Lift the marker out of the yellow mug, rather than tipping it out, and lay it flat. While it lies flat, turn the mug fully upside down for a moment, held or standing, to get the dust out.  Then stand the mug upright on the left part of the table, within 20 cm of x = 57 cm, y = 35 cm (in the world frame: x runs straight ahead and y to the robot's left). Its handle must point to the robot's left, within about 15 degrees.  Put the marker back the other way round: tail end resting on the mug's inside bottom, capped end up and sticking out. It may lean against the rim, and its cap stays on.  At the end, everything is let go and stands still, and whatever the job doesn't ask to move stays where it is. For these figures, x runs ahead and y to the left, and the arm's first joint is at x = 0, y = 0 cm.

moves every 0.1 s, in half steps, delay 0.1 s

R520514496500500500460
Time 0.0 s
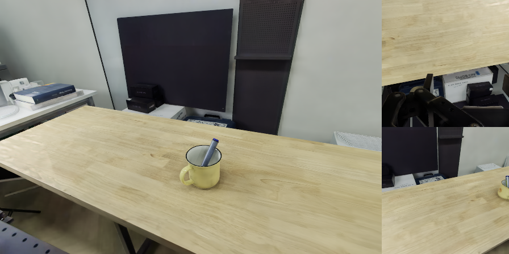C528 R406467375493595530414479547089e405404234

R539528495500500500460
R580556488499502499460
R618580485497504497468
R645596482496506496478
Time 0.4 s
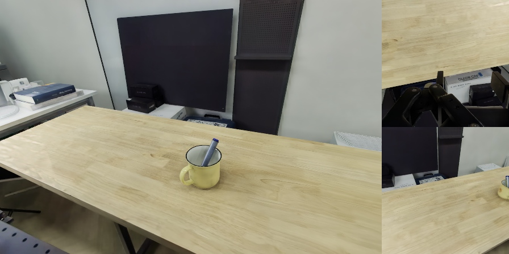C528 R413473373493596528415479549054e406403235

R657606480495506493488
R657608480494506492500
R656608478493508493500
R653606479491508492500
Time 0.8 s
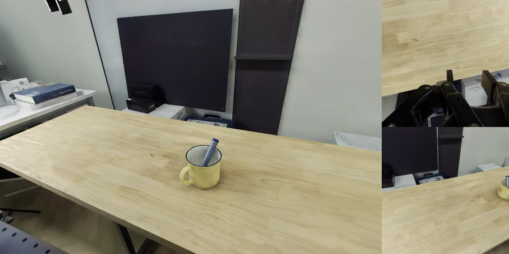C528 R436489369496597525418483554042e408402240

R655606480491510492500
R656606481490510494500
R656608481490510494500
R658608483488510492500
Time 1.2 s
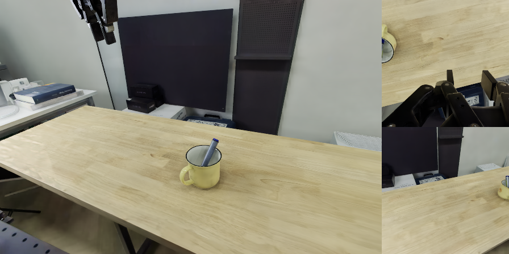C528 R458505365499598520421487560042e413400250

R658608483488510492500
R658608485487508494500
R661606488488508495500
R665606492488508495500
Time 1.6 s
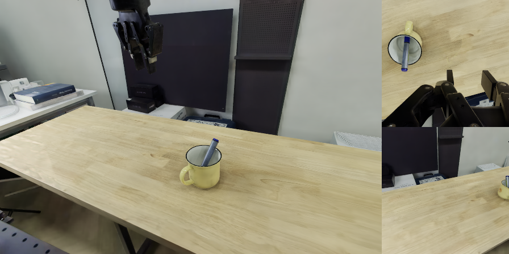C528 R480521361502599515425492566042e422400265

R668608492488508495500
R665612492488506495500
R664616494488506495500
R633622501491504495500
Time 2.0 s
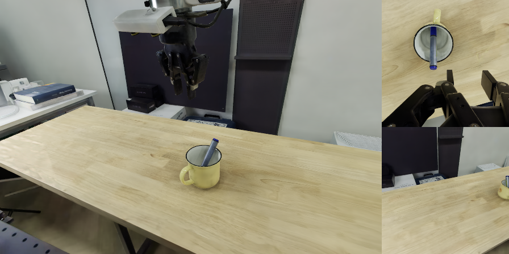C528 R502537357504600509429497570042e434404280

R607626507493502496500
R567608515
R542586519
R527550518
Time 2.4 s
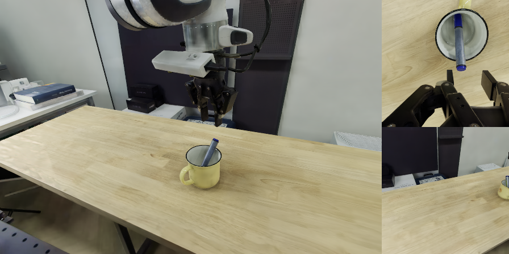C528 R513555356506600504430501571042e445412292

R518520516
R514500515
R511490512
R509490511
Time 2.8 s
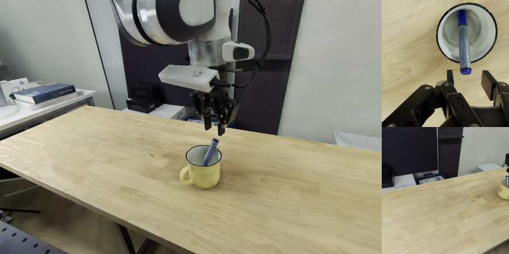C528 R514558357506600504430501571042e448415296

R506494505
R504496501
hold
hold
